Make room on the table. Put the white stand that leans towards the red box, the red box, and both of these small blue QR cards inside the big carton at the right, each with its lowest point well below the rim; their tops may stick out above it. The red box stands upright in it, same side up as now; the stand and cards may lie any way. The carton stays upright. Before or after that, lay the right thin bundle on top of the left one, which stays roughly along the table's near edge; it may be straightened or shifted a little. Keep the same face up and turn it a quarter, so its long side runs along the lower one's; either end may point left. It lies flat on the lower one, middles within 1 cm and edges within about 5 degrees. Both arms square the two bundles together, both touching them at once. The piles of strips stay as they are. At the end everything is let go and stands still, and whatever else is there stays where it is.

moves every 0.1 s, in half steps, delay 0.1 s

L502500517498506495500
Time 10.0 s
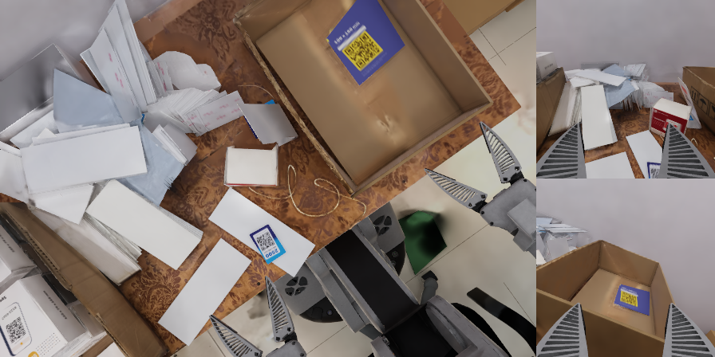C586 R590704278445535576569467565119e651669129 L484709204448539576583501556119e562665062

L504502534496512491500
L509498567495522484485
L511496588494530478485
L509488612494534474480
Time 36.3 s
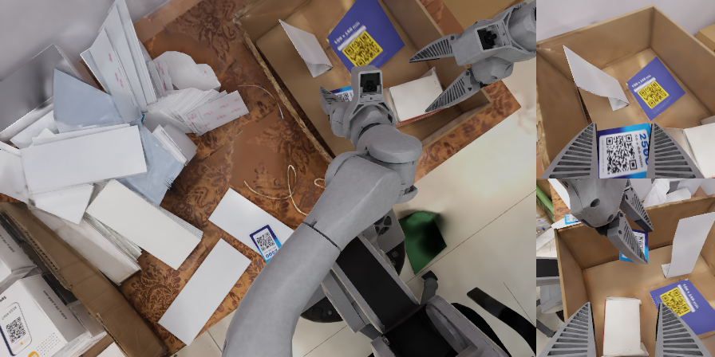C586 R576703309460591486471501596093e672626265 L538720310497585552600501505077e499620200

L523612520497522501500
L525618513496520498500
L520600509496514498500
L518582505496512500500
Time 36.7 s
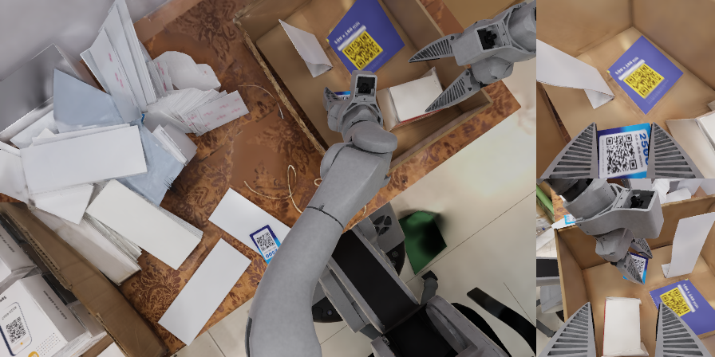C586 R576703309460591486471501596093e672626265 L543742315504586550600500491077e507628205

L512560502497508501500
L507546499e511538501
L504526500500500500514e501528498
L503520490498500499513
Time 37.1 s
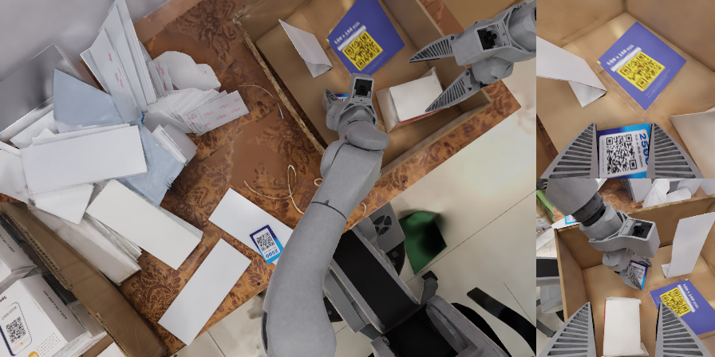C586 R576703309460591486471501596093e672626265 L544752316506587549599501486079e511634207

L500508496500500500508
L498504499
hold
hold
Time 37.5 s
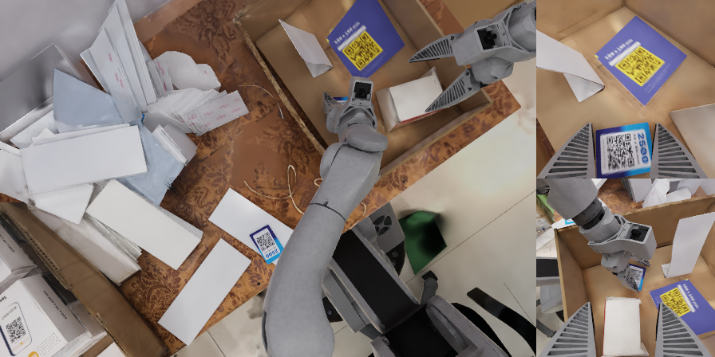C586 R576703309460591486471501596093e672626265 L545753315507587549599500486088e511636207

hold
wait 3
L499482493
L498462483
L493428467
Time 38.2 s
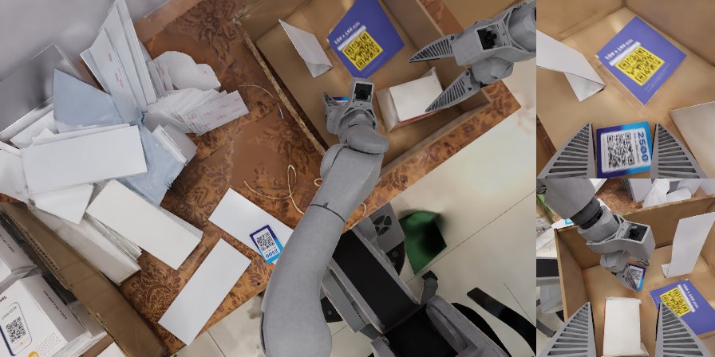C586 R576703309460591486471501596093e672626265 L545752314506587549599501487088e509635206

L487406452
L479390443497500501500
Re502484496 L476384436496500500500e431452451
R486500483e501480498 L470382434495502502500e436452447
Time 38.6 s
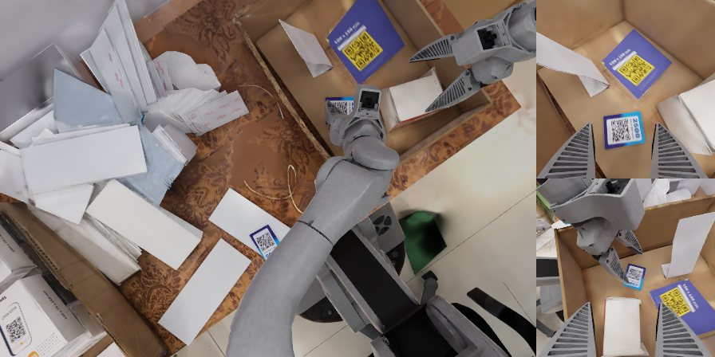C586 R576704308460591486471502596093e672626265 L544733305507587548599500487088e497626199

R465488476504498502500 L468392425495502502500
R449502440499494502500 L457402420495500502500
R432506420499492502500 L445410413494500503500
R419506403499492502500 L428434406494500503500e450430416
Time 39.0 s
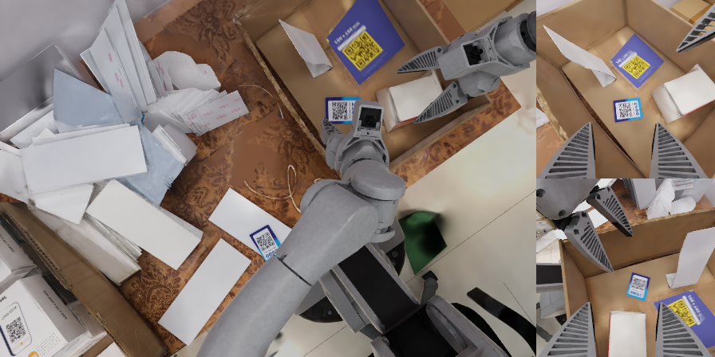C586 R567702301458590486469500595093e670623266 L538713289507589544599499487088e485616187

R415510397497492501500 L420456401494500503500e452438405
R416512395496490500500 L410476403495500502500
R416514395497490501500 L406494401493500501500
R416518395497492501500e435506528 L404512397491494500500
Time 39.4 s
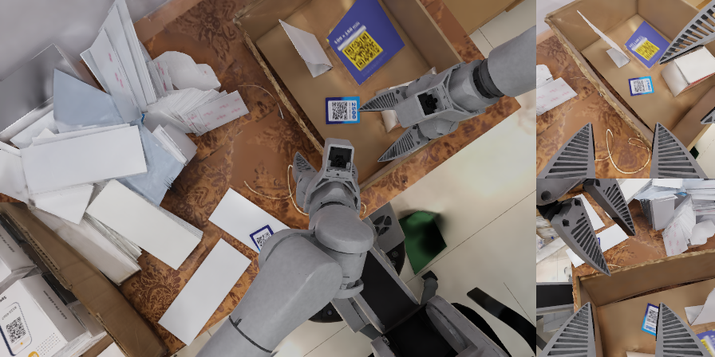C586 R548702282456588483463500593093e662620270 L522707269505592540599500486088e476608170

R419520394497492501500e427514529 L407518399488490500500
R425540391495490497500 L409522400487486499506e480496412
R424544392496490498500 L412522399488484498506
R421552398497490501500 L412518402488478498507
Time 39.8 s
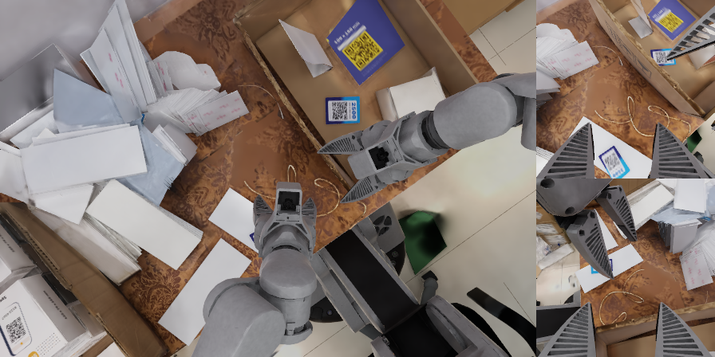C586 R530704262455587479458500591093e648621275 L503711249503595532600499494091e470608152

R423560399496492503500e413548514 L414526398484474496505
R429578404496492503500e418568508 L413526400483472498508
R445604408494492499500 L411528401483468498507
R449614418493492501500 L415528406483466498509e504496447
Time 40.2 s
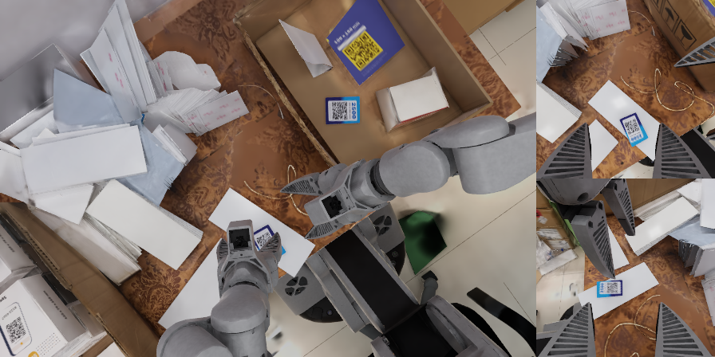C586 R513715244453585476453499588093e632629277 L486718229499598521599498513100e469610137

R450616425495494504500 L418528405484466496506e505496453
R463622434496496503500 L426508432489472499507
R467618439496494503500e461594476 L436510438489476499505
R478610456e471588475 L456512451490484497505
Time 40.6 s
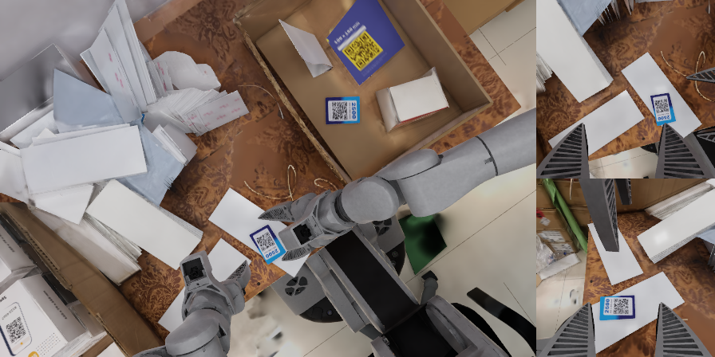C586 R502735231450582472450499586093e621644275 L471724210497599510594499534109e469611129

R489604462 L470508463495488497500
R496582475 L487502482496494498500
R501564485 L498498495e504478505
R504538493 Le503478506
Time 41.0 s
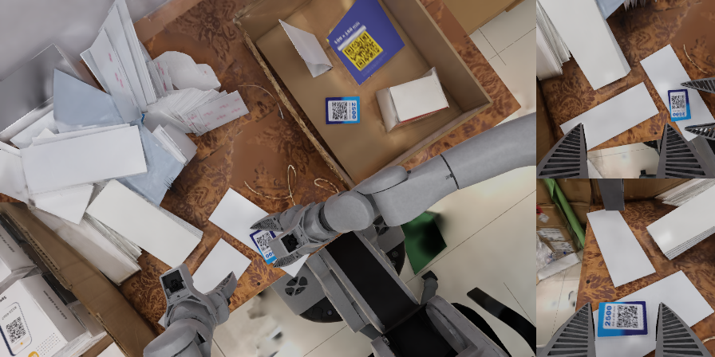C586 R498751225450581470449500586093e616656271 L466726203498600505591500541112e470611126

R508520498 L492480519505500503500
R508512502 L497490510
R508512502 L500496504
R508512502
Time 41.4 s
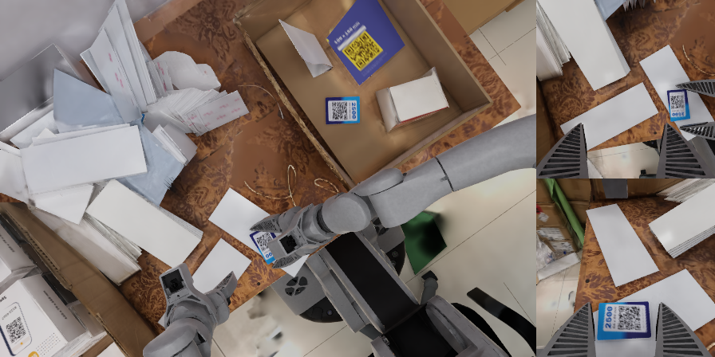C586 R498753224450581470449500586093e616658270 L466725204498600506591500541112e470609127

R508512502
R504506502
R504502502
hold
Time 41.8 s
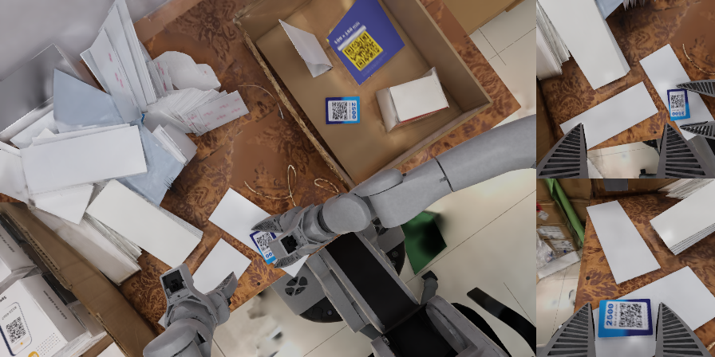C586 R499755224451582470449500586093e616658270 L466725204498600506591500541112e470609127

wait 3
R500504500498498499500
R500508500
R502510501500496500500
R504510497
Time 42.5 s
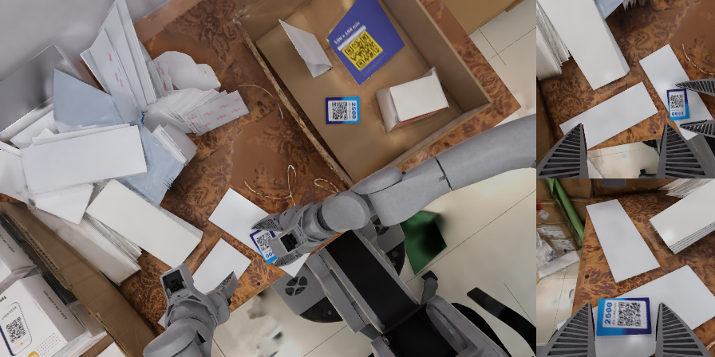C586 R499756225451582470448501585093e615658270 L466725204498600506591500541112e470609127

R501512498500496500500
R502510496
R502508496
R502508496
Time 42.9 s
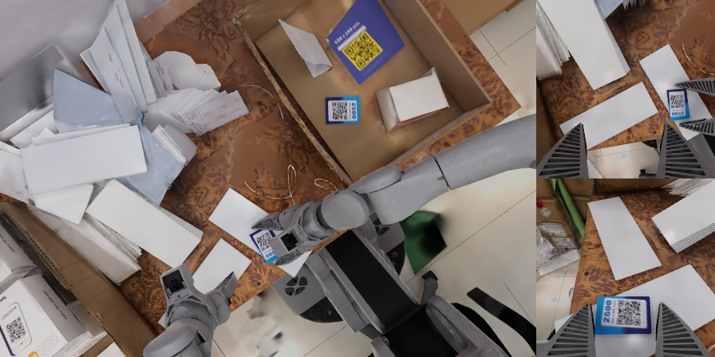C586 R499757225452582469446500584093e615658270 L466725204498600506591500541112e470609127

R502508496
R503506495
R502506496
R502506496
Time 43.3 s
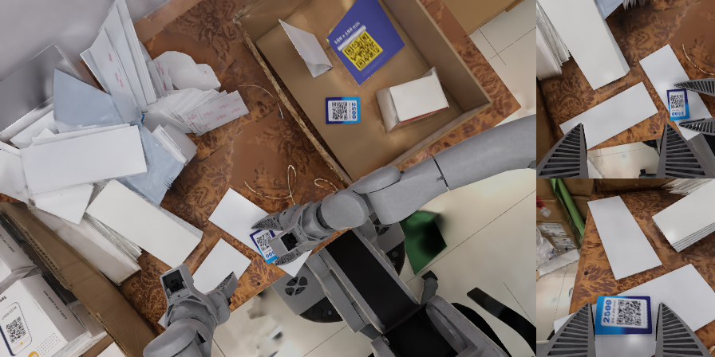C586 R499758225452582469446500584093e615659270 L466725204498600506591500541112e470609127

R502506496
R502506496
R502506496
R502506496
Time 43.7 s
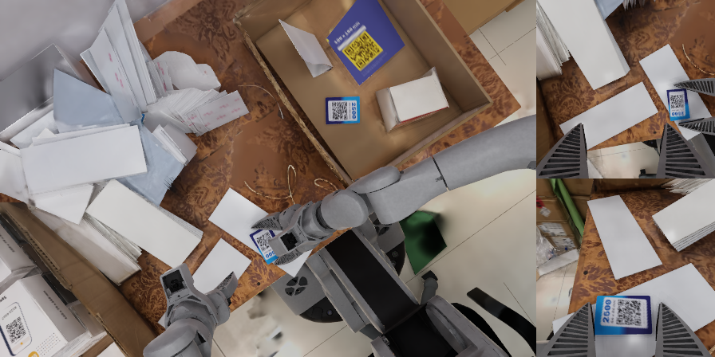C586 R499758225452582469446500584093e615659270 L466725204498600506591500541112e470609127

R502506496
R502506496
R502506496
R501506498
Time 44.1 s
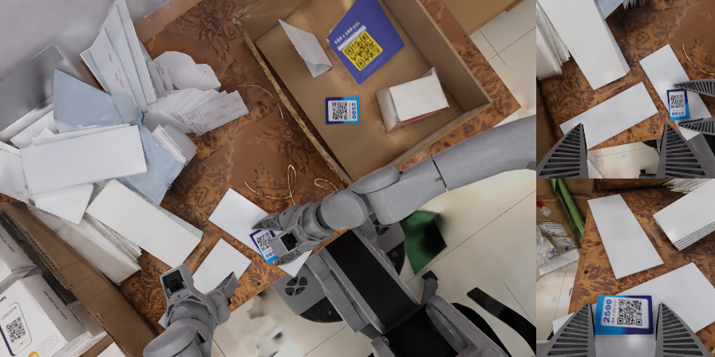C586 R499759225452582469446500584093e615659270 L466725204498600506591500541112e470609127

R500504500
R501504498
R501504498
R501506498
R500500500
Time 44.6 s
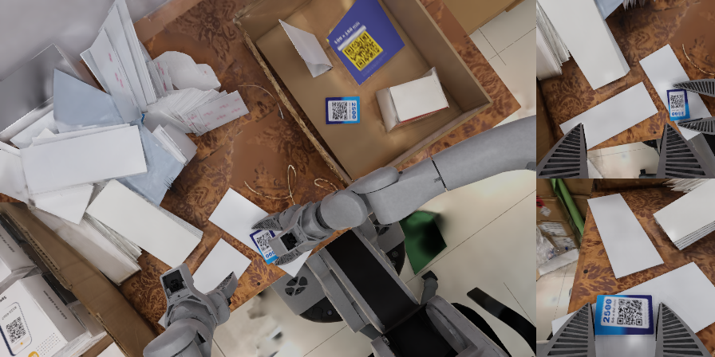C586 R499760225452582469446500584093e615660270 L466725204498600506591500541112e470609127

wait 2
R502496501
R502494501
R502496501
hold
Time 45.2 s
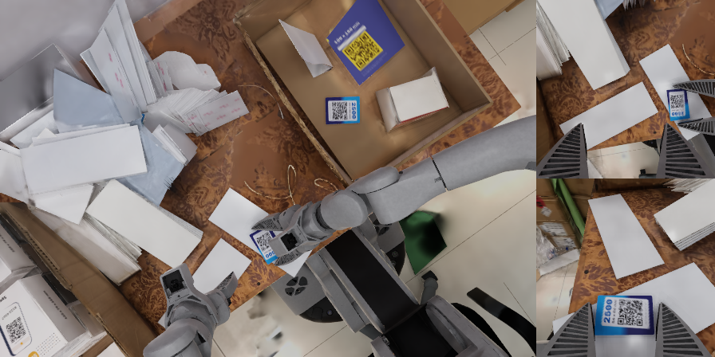C586 R499759225452582468446500584093e615660270 L466725204498600506591500541112e470609127

R501498503500500500476
R501498503500500500476
R501498503500500500491
R500500500500500500495
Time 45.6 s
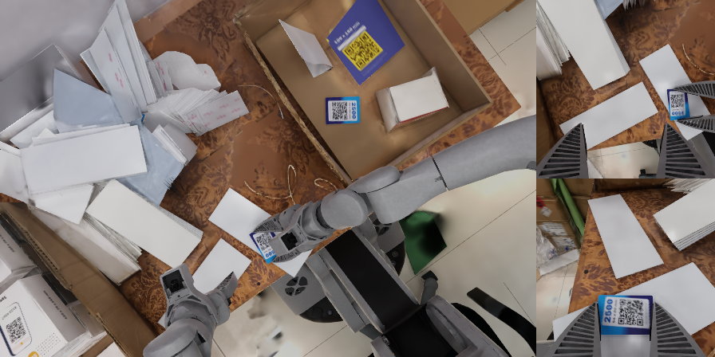C586 R499759225452582469446500584075e615659270 L466725204498600506591500541112e470609127

R500500500500500500495
R500500500500500500495
R500496500500500500505
R500492500
R502472501
R501452503
R497464505
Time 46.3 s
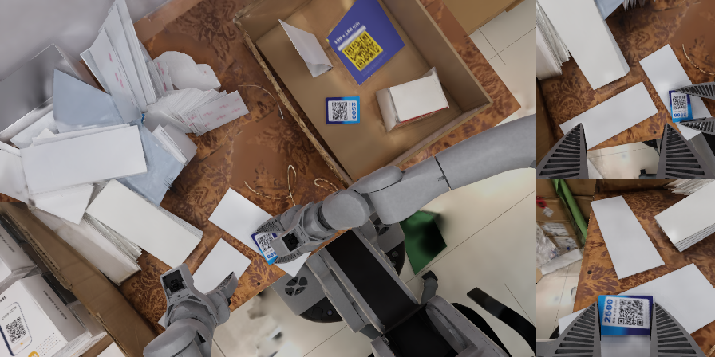C586 R500756225452582468445501584075e616658270 L466725204498600506591500541112e470609127

R496486507
R496496503
R496498503
R496498503
R496498503
R497498501
R497498501
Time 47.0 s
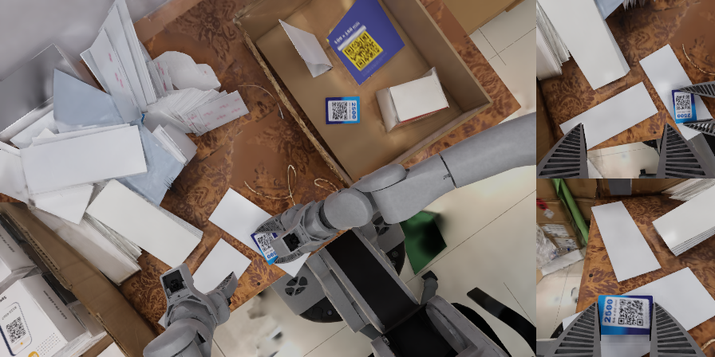C586 R500753225452582468446501584075e616656271 L466725204498600506591500541112e470609127

hold
hold
R505480507500500500507
R510462515
R520428527502502496500
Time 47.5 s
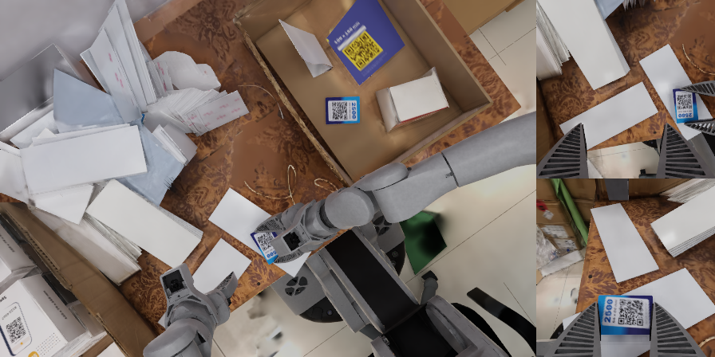C586 R500751226452582469446500584075e617654272 L466725204498600506591500541112e470609127

R528406536
R533388548504502497500e537446520
R536382554504504497500e541446518
R549392561503504495500
